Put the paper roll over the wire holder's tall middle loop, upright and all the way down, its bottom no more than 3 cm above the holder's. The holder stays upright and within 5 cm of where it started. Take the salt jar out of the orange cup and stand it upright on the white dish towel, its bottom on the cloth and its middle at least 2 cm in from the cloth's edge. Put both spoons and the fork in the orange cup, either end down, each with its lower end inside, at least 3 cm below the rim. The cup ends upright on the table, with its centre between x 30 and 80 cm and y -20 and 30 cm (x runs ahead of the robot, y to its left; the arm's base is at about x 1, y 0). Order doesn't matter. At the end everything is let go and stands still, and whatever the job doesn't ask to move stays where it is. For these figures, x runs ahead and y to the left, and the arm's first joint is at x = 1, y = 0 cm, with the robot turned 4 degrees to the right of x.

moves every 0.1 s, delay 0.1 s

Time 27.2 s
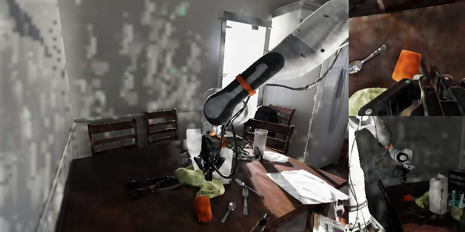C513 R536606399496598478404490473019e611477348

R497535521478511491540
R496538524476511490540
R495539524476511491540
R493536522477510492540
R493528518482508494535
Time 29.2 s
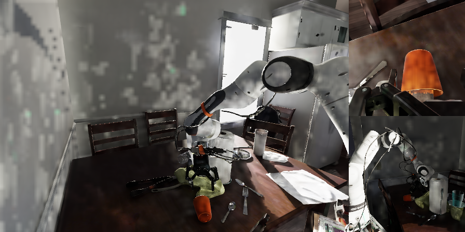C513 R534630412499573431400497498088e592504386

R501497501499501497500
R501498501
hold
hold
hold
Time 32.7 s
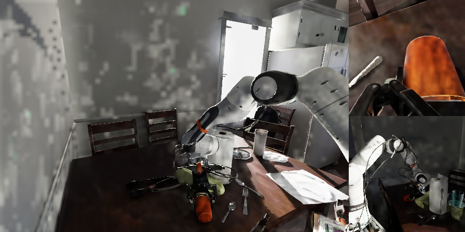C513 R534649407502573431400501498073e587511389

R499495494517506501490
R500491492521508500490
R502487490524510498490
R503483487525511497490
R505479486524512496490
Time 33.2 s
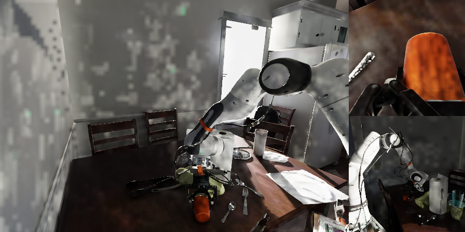C513 R532650408495587450400498506073e588503382

R506478487523513495490
R507478488523515495490
R507478491522515494490
R508478493522516493490
R507478495522515492490
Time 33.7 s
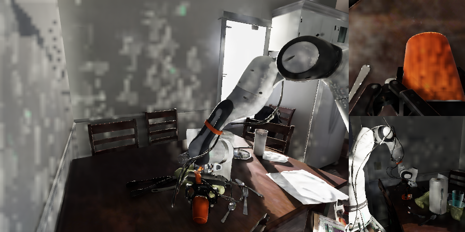C513 R531647405494597478403499523072e588494369

R506479496521516492490
R504480496521516492490
R502481496520517492490
R501482497520517492490
R500483498519517491490
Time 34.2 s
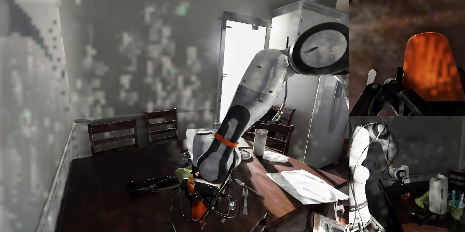C513 R530644403505600508410501543072e584490354

R499484499519518491490
R499486500518518490490
R500488502518519488490
R499490505518519486490
R495490509518519485490
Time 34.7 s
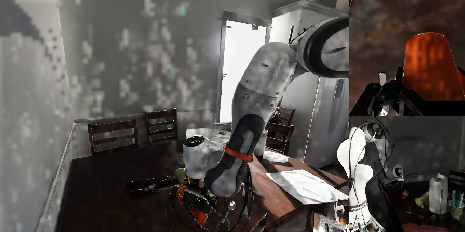C513 R530642399520595524422501562072e579491342

R493491512518518484490
R492491514518518484490
R492491515518518483490
R492491515518518483490
R492491514515515485490
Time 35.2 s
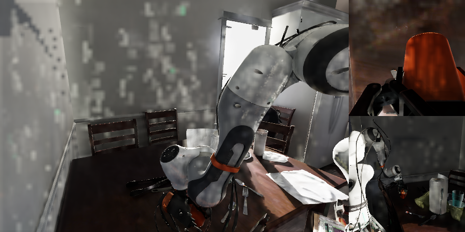C513 R529641399541586532436502577072e572497336

R492491512512512487490
R494491510509509491490
R495490509506506494490
R497489508504504496490
R499488506503503497490
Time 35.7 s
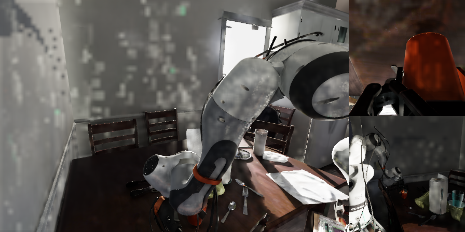C513 R527642400551579535443501582072e565504333

R499488505503503497490
R500488505503503497490
R499489505502502498490
R500493503
R501497501
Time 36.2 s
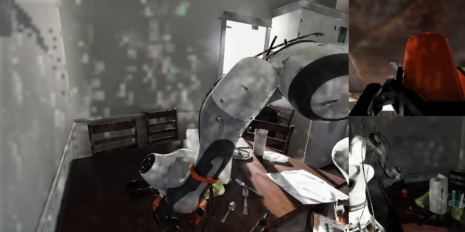C513 R527639402553577535445500583072e565504333

R502499500
R501501499
hold
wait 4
R500504501502501497490
R501508501504502494490
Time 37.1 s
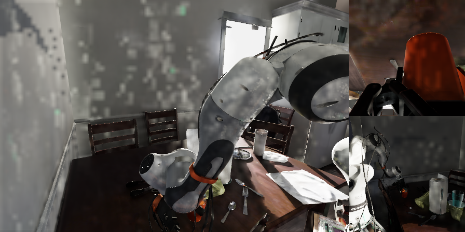C513 R527639402554577535445500583072e564505332

R500512502506503491490
R499515502507502490490
R497515501506501492490
R496514501504501493490
R497511500503501495490
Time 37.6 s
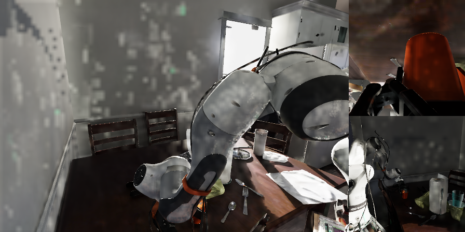C513 R528643402562568539447499585072e559512330

R497509500501501497490
R498508500
R499508499
R499508499
R499507498
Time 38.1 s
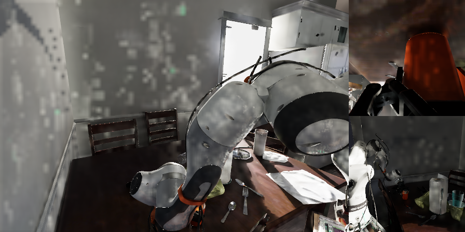C513 R528645403563566540447499585072e557516329

R499507498
R499507498
R499507498
R499507498
R500507498
R500507498
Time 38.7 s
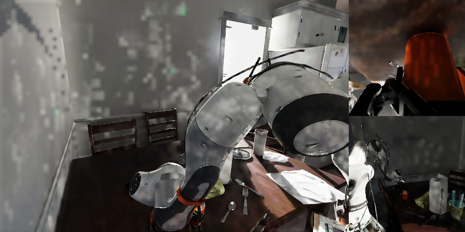C513 R528645403564566540448500585072e557516330

R500506499
R501506499
R501506499
R501506499
R502506499
R502506500
R502506500
R502506500
R502503500500499500515
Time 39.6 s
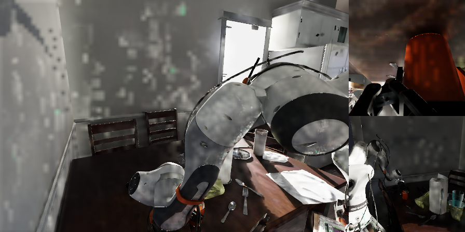C513 R527645402564566539448500586072e557516330

R502501500500499500516
R502501500500499500515
R502500501500499500511
R501498502
R500496503
